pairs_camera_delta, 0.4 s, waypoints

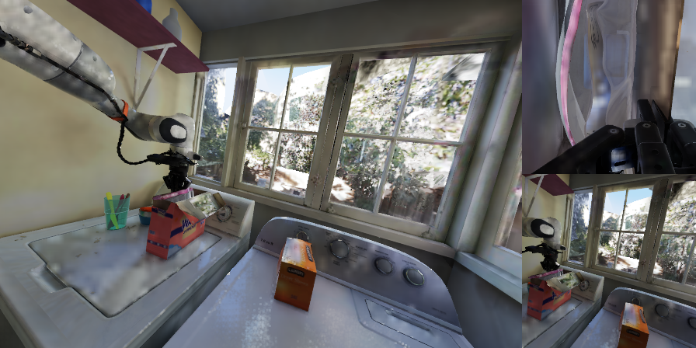R -375 99 650, -16 98 8, -97 -18 17, 7. Camera 418, 17 -98 -8

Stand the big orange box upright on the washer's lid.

position x=+0 y=-2 z=+2 rotation rx=+0.0 ry=-0.9 rz=+0.2 grip=+28
